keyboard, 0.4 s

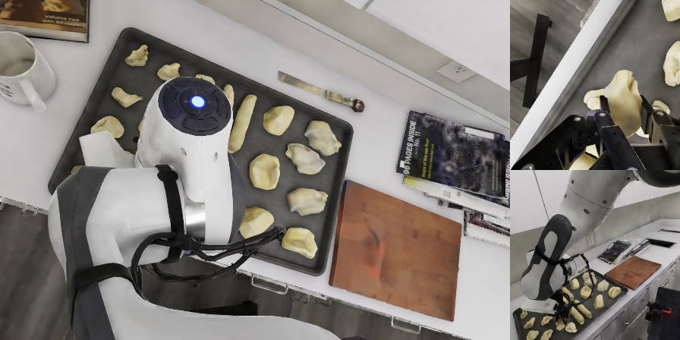R 15 633 92, -7 99 -10, -31 7 95, 31. Camera 724, 31 93 21, 95 -32 0

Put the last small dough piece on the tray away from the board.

> a20 f29 w1 q1 x31
